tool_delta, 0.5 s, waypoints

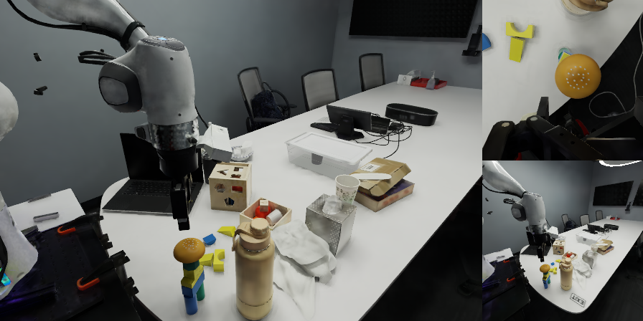R -122 369 486, 1 100 -1, 12 -1 -99, 87. Camera 648, -1 44 90, 100 1 0

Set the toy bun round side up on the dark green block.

R496496500501499501501
